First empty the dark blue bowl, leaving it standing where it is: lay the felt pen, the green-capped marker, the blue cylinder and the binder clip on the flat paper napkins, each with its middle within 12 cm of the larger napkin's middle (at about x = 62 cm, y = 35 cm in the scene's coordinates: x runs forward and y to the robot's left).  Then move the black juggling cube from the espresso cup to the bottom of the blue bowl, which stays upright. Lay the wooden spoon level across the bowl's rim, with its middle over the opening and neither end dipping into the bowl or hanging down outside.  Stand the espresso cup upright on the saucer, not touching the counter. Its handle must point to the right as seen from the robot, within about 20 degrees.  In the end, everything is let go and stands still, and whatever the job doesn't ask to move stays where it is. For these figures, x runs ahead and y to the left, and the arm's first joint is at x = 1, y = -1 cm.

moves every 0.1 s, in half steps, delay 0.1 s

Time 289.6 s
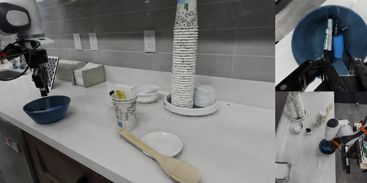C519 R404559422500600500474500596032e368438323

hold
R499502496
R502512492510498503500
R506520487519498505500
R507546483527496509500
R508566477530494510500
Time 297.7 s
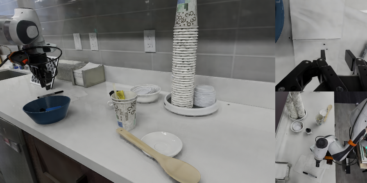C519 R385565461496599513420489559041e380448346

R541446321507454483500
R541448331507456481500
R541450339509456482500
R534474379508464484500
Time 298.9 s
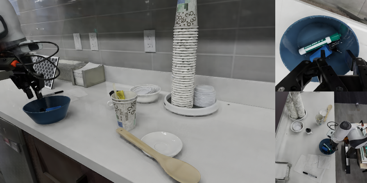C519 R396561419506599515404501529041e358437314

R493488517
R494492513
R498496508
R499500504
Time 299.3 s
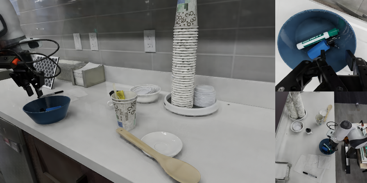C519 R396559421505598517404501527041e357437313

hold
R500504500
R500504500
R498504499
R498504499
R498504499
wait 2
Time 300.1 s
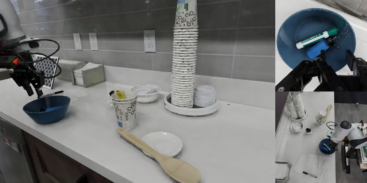C519 R396560421505598517404500527041e358437314

hold
hold
hold
R500524508500504500500
R500548515500508500500
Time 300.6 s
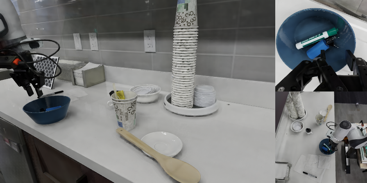C519 R395560421504599516404500527041e359437315

R501576521501510498500
R504594526501510498500
R502588523502508499500
R503574519502506499500
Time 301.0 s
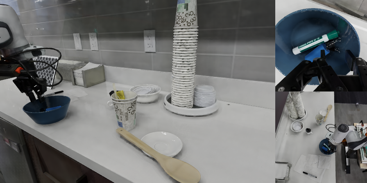C519 R395569423504599515404500529041e364438320

R506552518502504499500
R504536516503504497500
R503518513505504497500
R500508506505504497500
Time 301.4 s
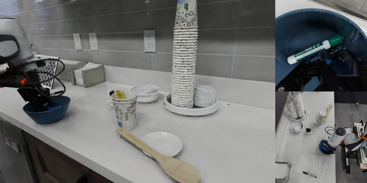C519 R396577424504599514405500530041e370439327

R501500504505504497500
R501498504505504497500
R501498504505504497500
R501498504505504497500
R501498504505504497500
R501498504505502497500
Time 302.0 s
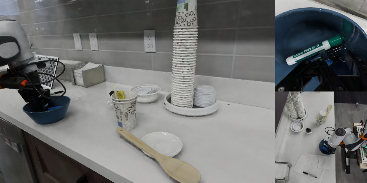C519 R396578424504599515405499531041e371440328

R500498500503502497460
R501500496501502496460
R500502494501500498463
R499500496501500498473
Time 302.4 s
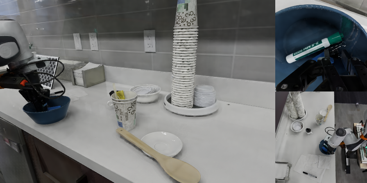C519 R396578425505599516405500532024e371440328

R499500496500500500481
R499500496500500500481
R499500496500500500481
R499500496
R499500496
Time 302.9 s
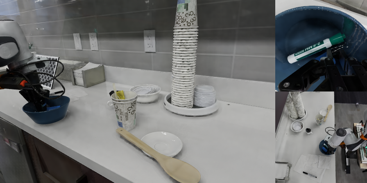C519 R396578425506598517405500532020e371440328

R499500496
R499500496
R499500496
hold
R498472493
R497444489
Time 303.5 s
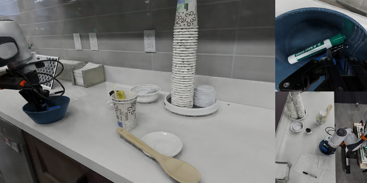C519 R396578425506598517405500532020e370439327

R493392488
R488348491
R467354545
R451376599501494498490
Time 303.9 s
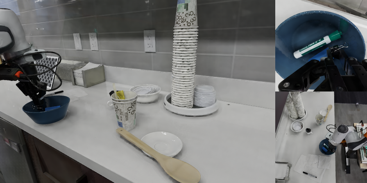C519 R396567423505599516406500534019e364438321

R438430649
R436480680
R440524697498500506490
R443550708497500510490
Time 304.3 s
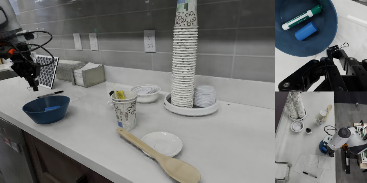C519 R387553439510598518405504531019e363439323

R447570716497502512490
R450582721495502511490
R466598690496504509490
R483614659495504505490
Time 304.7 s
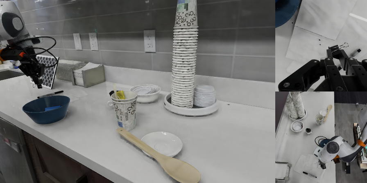C519 R377560465507598518405501530019e378447344

R500610610495504503490
R509594575
R514570549
R517550538
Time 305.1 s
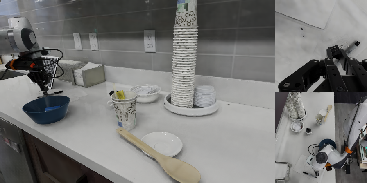C519 R375574479503599517405498531019e385459360

R515532529
R513522522
R511516513500502494519
R511514505500502494519
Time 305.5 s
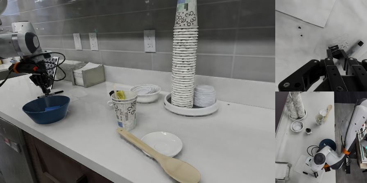C519 R375577480503599516405498531019e386462363

R511514505500502494519
R513514506499502496510
R514514504
R514514504
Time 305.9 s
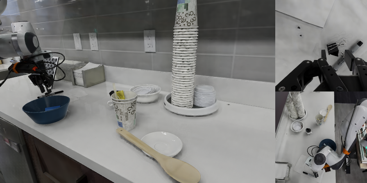C519 R375577480503599516405498531038e386462363

R514514504
R514514504
R511512505
R507510506
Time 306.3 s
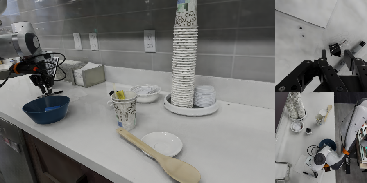C519 R376578480504599516405499531038e386462363

R502506507
R500504508
R500502508
R500500506
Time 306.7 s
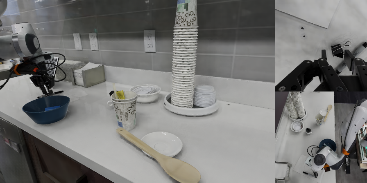C519 R376579480506599516405500532038e385462364

R501500504
hold
hold
hold
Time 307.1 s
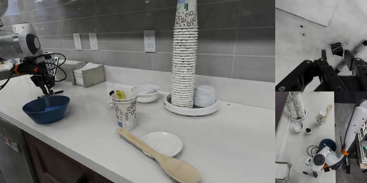C519 R377579481505599516405500532038e385463364

hold
R500478492
R500456484500496500500
R517432453496486499540
R532412417492474498540
R555416372486460498540
R572426339482450497530
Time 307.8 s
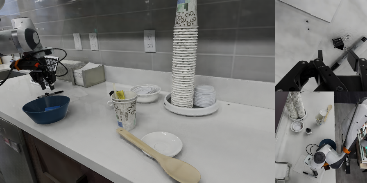C519 R380570478505599516403501523059e386458358

R581442319480444497521
R581450310480442497512
R577454309480440499500
R573454310482440499500
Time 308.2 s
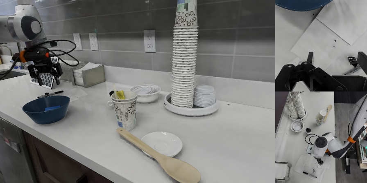C519 R394562457502600509400502496080e384448343

R569458318484442500500
R565464325484444498500
R546490357488456499500
R530514388490466499500
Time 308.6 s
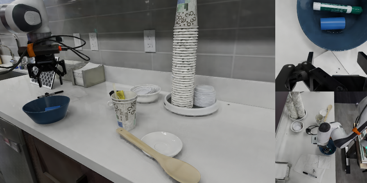C519 R404558439500600503404501473080e378442332

R512520424494478500500
R501516451498486501500
R497504470499492502500
R497498481
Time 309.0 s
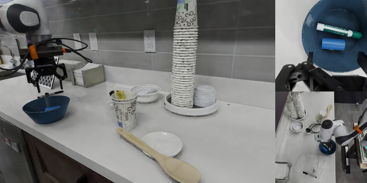C519 R407560429500600499407500463080e374440328

R498494483
R498494483
R500494484
R499496487
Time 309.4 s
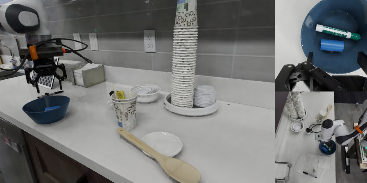C519 R407560428500600499408499461080e373440328

R498498493
hold
R497502503
R498502506
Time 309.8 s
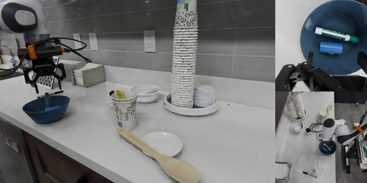C519 R407560426500600500408500461080e371439326

R499502504
R501502504
R501502504
R499502504
R499502504
R499502504
R499502504
R499502504
R499502504
R499500504
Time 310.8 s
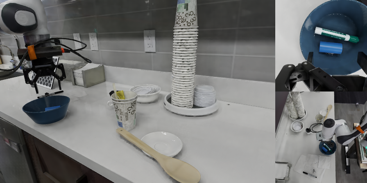C519 R407560426500600500408500461080e371439326

R501498504
R501498504
hold
hold
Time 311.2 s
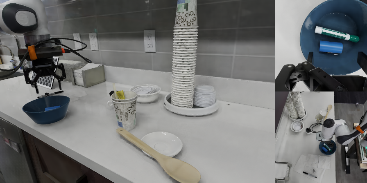C519 R407560427500600500408500461080e372439327

hold
hold
R498528508500510500500
R495554519500518500500
R494586521501522498500
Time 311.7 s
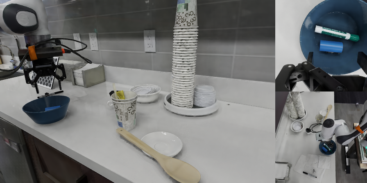C519 R407561428500600500407500463080e373440328

R492608521498520499500
R492600514498514499500
R494584507500508500500
R499562504
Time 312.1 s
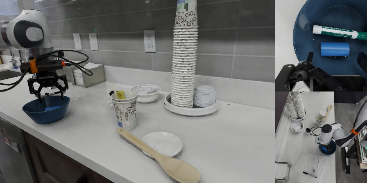C519 R406574430499600500404499471080e382443333

R502544501
R500526492
R498512485
R500504485
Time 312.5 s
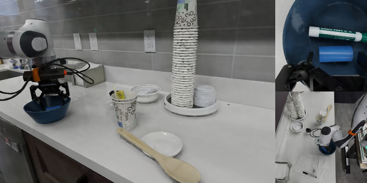C519 R405580431498600500404498472080e387445336

R502502486
R502502486500500494500
R502500486500500494500
R502500486500500494500
R503500488500502494500
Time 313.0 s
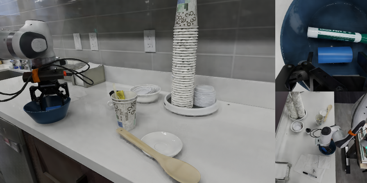C519 R405581430498600500404498472080e387445336

R504498491
R504496493
R503496497
hold
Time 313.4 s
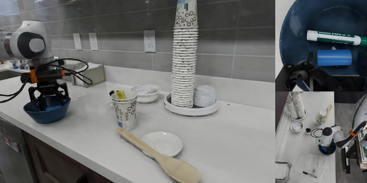C519 R405580429500600500404500472080e385445336

hold
hold
hold
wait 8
R499502502499498502460
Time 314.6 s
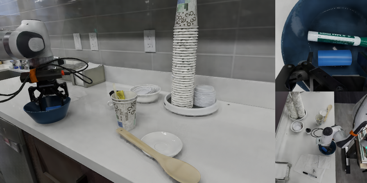C519 R405580429501600500404501473080e385444336

R499502502499498502460
R499500502499498502460
R501498502500498500460
R501498502500498500460
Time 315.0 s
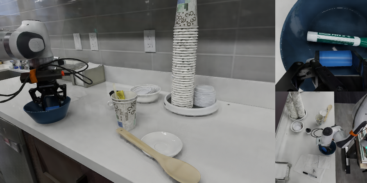C519 R405580429500600500404500473060e385444336

R501498502500498500460
R501498502500500500460
hold
R500472500
R500448500
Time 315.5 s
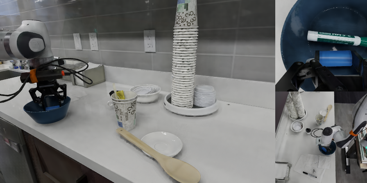C519 R405580429500600500404500473060e385444335

R498400501
R496358501
R490362545
R485384587
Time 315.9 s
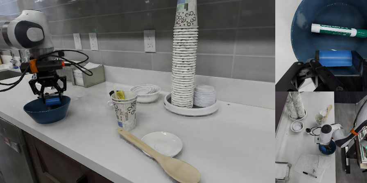C519 R406569432500600500404500472060e382443334

R476438630
R475488659
R475524680496504507490
R477544690496504509490
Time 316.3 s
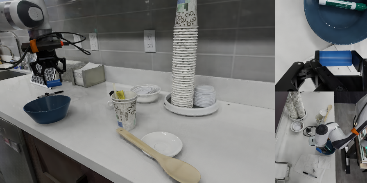C519 R404556449504600502405504470060e383445338

R483550698496506509490
R484548703496506507490
R487556697497506505490
R487564691495506503490
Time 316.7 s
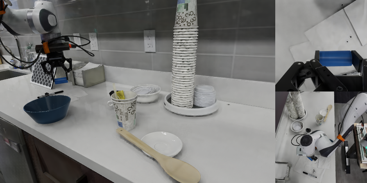C519 R400561478501600502405502469060e393464360

R491586644495508503490
R495602606498508501490
R502592565498508501490
R505574535498506501490
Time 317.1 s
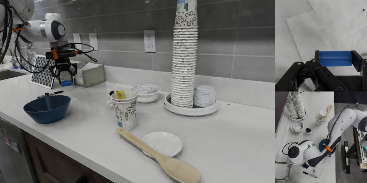C519 R398572494500600500405500470060e392482375

R506548518
R503530511
R498514506
R497506505
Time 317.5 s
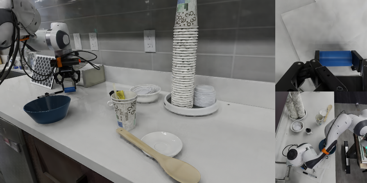C519 R399581497499600500404499472060e392490379

R495502497501502496518
R494500490501502496518
R494500490499502498518
R495500488499502498511
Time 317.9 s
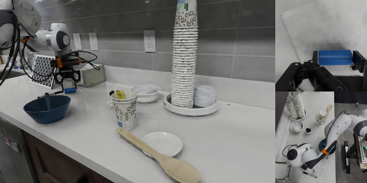C519 R399581497499600500404499471071e392490380

R495498488
R495498488
R495498488
R495498488
R495498488
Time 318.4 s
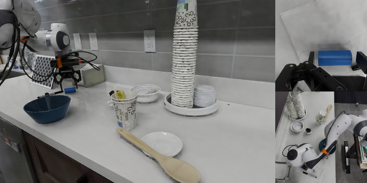C519 R399582497499600500404499471077e392490380

R498496491
R499496496
hold
hold
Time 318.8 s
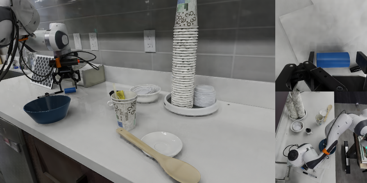C519 R399581496500600499404500472077e392489379

hold
R498502501
R498502501
hold
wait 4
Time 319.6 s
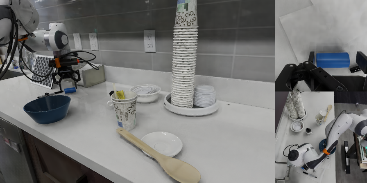C519 R399581496500600499404500472077e392488379

hold
R501476498500502500500
R501452496
R503424464500524500500
R506404429500544500500
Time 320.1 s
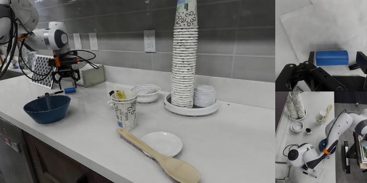C519 R398577496500600501403500475077e392484376

R510416383498566499461
R515434351496580499461
R514456330496588499464
R513468319495590497474
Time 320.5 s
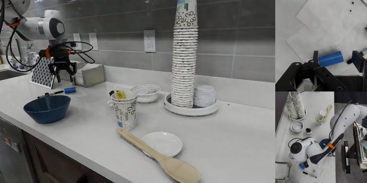C519 R400567486498600501400498506059e392471368

R509472318497592497484
R504470319497592495494
R501466322497592495500
R501464324499590496500
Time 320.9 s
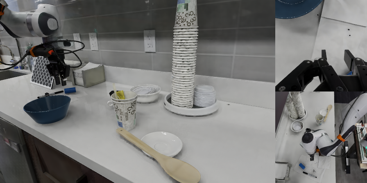C519 R403563461498600499418498557038e387453350

R499464330499590496500
R499464332500590494500
R499468340500586494500
R496472350500582494500
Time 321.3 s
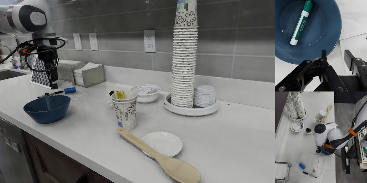C519 R404559441498600499448500586038e378443336

R494496381502564494500
R493518409502548494500
R492520446501528496500
R490516475501512498500
